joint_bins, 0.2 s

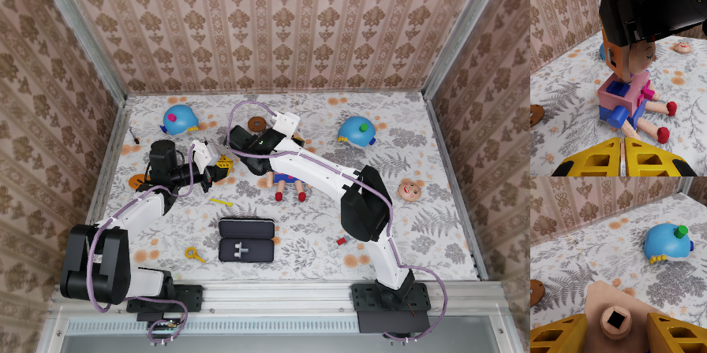R joints 51 122 111 -65 61 75, 393 -45 207, 75 -46 -47, -52 -85 1, 38. L joints -8 77 36 16 53 23, 323 126 187, 42 -87 -27, -90 -43 -1, 0. Camera -154 6 958, 49 2 -87, 0 -100 -3

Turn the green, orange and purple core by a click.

128 129 129 127 128 130 103 128 128 128 128 128 128 0
